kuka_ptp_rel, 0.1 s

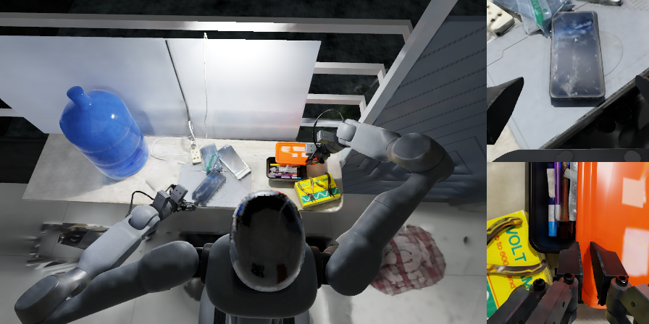R joints 57 54 -129 84 66 3 -43, 507 -224 116, 3 37 -93, 100 -2 2, 12. L joints -32 21 100 -130 -54 15 7, 334 290 119, 60 -39 -70, -56 -83 -2, 97. Camera -93 31 1272, 46 3 -89, 4 -100 -1

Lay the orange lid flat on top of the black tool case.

R: PTP_REL {A1 0.42, A2 -0.20, A3 -0.09, A4 2.16, A5 -0.22, A6 -0.55, A7 1.62}
R: GRIP(0.0)
L: GRIP(98.4)
